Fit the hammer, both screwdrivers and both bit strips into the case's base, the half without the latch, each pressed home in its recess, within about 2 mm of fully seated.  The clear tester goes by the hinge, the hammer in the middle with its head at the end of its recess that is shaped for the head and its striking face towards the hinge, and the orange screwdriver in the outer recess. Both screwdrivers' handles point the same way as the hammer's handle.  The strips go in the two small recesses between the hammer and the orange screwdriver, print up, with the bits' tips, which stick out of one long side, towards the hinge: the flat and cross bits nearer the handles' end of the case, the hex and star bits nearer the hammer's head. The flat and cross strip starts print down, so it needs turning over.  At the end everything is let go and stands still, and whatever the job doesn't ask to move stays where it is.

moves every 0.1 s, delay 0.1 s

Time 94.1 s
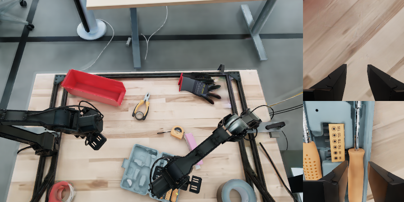C564 R529755277517598493595482474015 L440728326524595520571497429027

R500498500504500510490
R499499500504501510500
R499499500503501506500
hold
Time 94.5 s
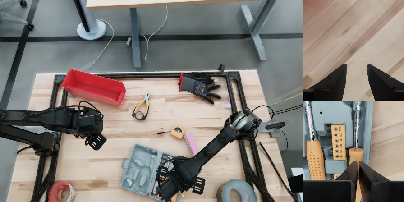C564 R529754277504600498596495473000 L440728326524595520571497429027

hold
hold
hold
hold
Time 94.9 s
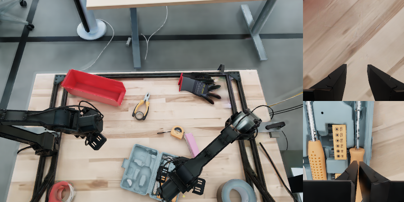C564 R529754277503600499596496473000 L440728326524595520571497429027

hold
R501505500
R502509500499500501500
R501509501
R498505501
R497504502
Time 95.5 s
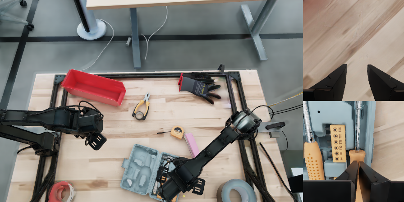C564 R529757277502600498596497473000 L440728326524595520571497429027

R498505502501499499500
R501508503502500498500
R503511502502500497500
R503512503502500497500
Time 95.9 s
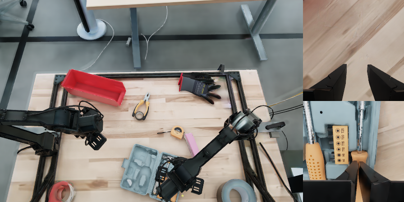C564 R529758278503600498596496473000 L440728326524595520571497429027

R503511503502500497500
R504512503503500497500
R505515504503500497500
R505515503503500497500
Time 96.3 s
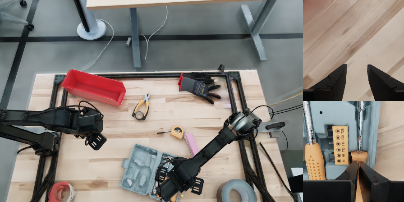C564 R529758278504600498596496473000 L440728326524595520571497429027

R505515504503500496500
R502506502501500498500
R500497500499500501500
R499491499499500502500
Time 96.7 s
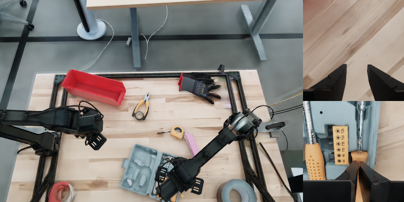C564 R529758278504600498596496473000 L440728326524595520571497429027

R499490499499500502500
R500485500
R500479501
R500483500500500501540
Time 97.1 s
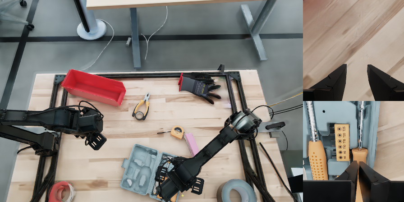C564 R528755277503600498596497473000 L440728326524595520571497429027

R500492500500500500540
R499498500500500500531
R500500500500500500511
hold
